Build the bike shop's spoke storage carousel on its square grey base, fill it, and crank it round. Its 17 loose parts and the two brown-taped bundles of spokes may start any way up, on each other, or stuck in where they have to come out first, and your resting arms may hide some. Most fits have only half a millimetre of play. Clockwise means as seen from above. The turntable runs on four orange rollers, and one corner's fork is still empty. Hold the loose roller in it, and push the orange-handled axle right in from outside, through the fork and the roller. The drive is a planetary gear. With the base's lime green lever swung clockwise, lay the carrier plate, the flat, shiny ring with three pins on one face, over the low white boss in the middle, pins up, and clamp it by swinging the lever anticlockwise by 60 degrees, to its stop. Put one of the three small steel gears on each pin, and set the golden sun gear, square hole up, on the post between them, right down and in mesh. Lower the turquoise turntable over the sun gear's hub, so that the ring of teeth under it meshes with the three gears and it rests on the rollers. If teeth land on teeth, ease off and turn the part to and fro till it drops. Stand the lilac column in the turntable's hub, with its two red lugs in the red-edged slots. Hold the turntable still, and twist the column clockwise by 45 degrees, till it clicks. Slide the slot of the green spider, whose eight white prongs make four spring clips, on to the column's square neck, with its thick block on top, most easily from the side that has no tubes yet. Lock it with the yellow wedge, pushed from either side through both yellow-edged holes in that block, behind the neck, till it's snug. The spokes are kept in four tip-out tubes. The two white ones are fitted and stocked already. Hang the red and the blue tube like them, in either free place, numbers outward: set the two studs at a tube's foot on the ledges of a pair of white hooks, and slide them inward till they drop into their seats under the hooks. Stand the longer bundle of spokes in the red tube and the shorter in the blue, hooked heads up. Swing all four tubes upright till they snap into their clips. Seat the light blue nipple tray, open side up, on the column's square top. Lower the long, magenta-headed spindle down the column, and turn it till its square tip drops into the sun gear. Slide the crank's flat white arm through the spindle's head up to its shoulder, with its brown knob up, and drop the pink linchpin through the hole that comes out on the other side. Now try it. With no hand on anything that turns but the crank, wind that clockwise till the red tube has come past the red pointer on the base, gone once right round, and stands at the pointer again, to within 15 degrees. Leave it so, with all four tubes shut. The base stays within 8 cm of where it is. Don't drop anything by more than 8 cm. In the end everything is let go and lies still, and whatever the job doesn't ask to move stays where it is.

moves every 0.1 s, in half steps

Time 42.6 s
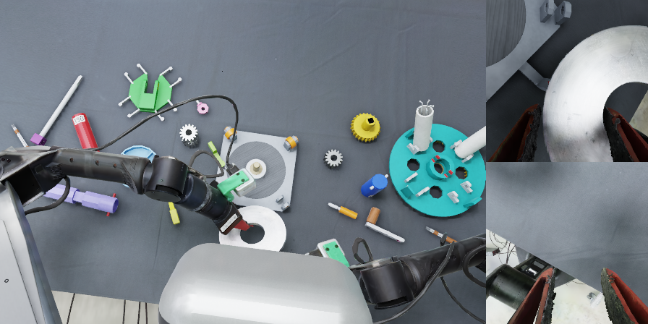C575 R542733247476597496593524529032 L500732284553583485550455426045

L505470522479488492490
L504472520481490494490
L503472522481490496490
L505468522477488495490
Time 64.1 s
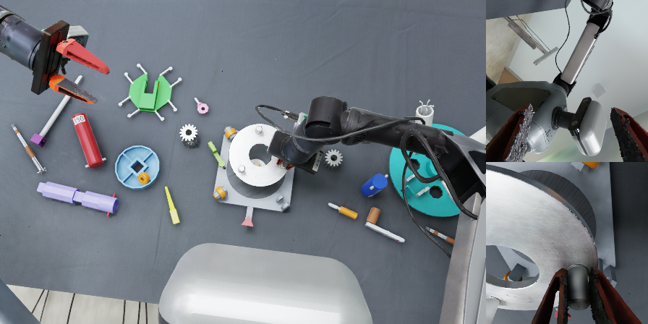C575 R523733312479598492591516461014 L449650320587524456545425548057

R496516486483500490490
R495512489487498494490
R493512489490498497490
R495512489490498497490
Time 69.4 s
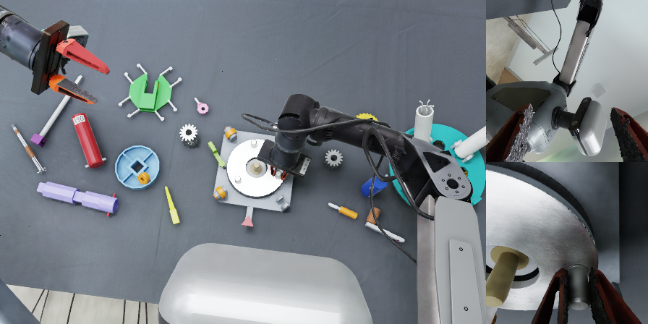C575 R521747310492597476592498460014 L449650320587524456545425548057

R496506500
R498504500
R500504502
R500506502
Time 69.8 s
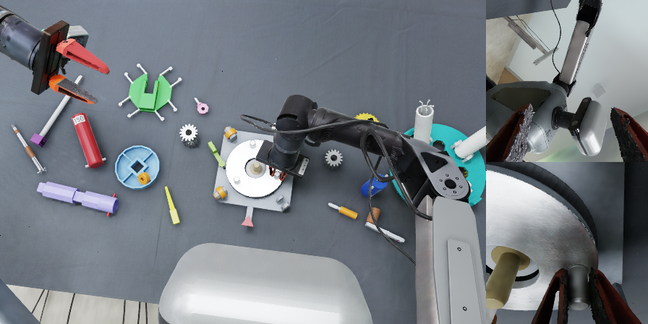C575 R520748309492597476592497460014 L449650320587524456545425548057

R500508502
R500510500
R502510500
R502508500
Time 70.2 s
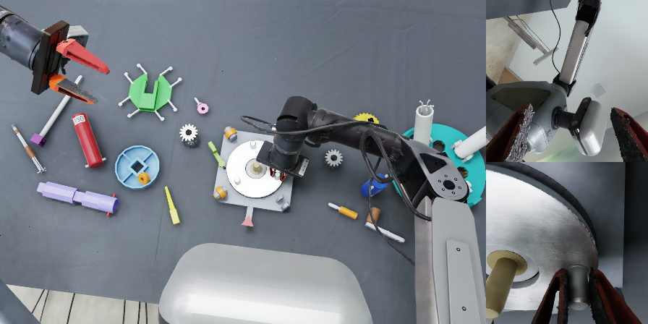C575 R520749309493597476592497460014 L449650320587524456545425548057

R504508500
R504510498500502500490
R503510494
R503510492498502498490
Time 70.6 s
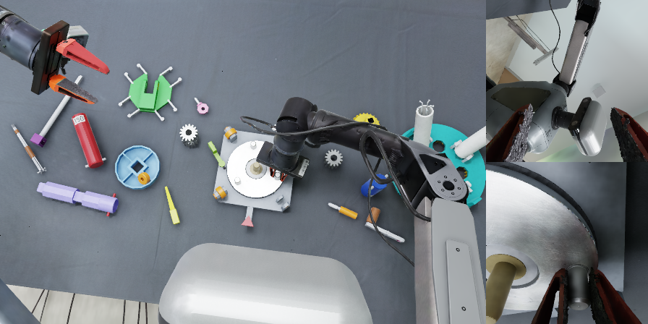C575 R521750309493597477592497460014 L449650320587524456545425548057

R503508492
R505510493
R505512493
R505514493
R505514495
R503516496
R503516496
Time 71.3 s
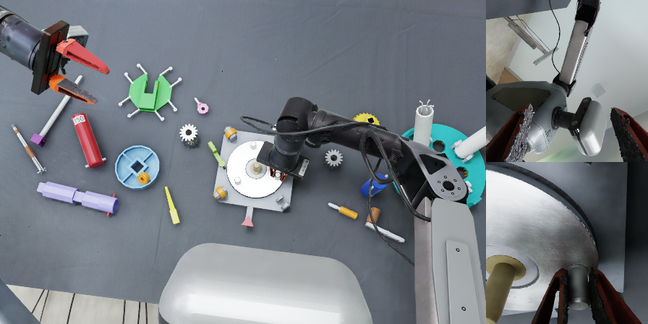C575 R521750310492597476592498460014 L449650320587524456545425548057

R503514494
R503514494
R503514494
R502512496
R500508498
R500504500
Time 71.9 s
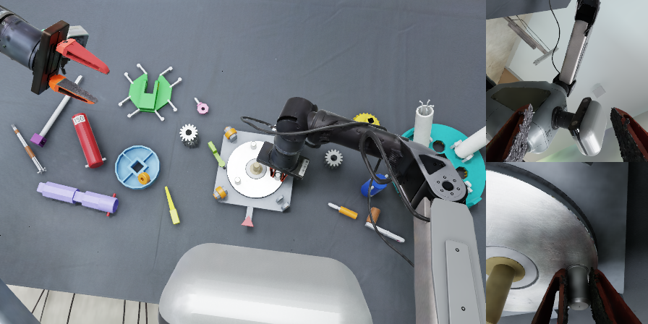C575 R521750309492597476592497460014 L449650320587524456545425548057

R498502500500500500490
R496500502
R496498502502500502490
R496498502
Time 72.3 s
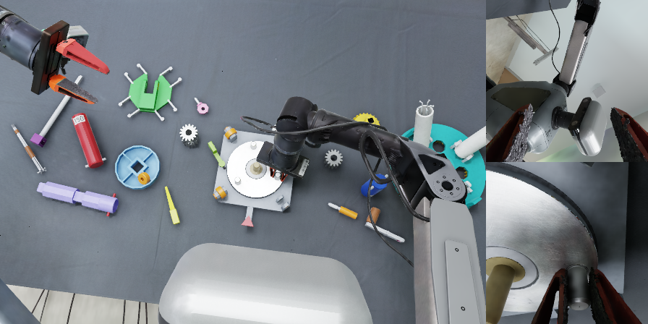C575 R521750310493597476592497460014 L449650320587524456545425548057

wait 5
R498498502502500500521
R498498502500500500521
R500498500500500500516
hold
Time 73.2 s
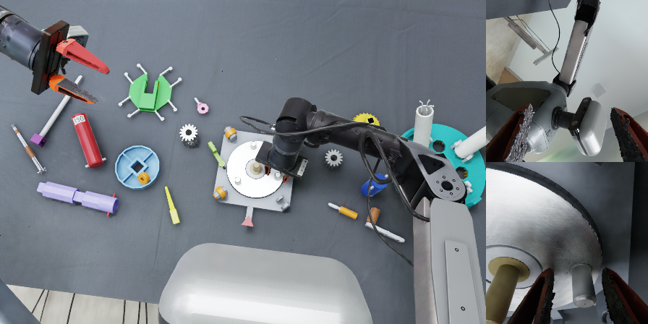C575 R520750310492597477591498460033 L449650320587524456545425548057

R504500500
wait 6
R505472507
R510444513
R529420525
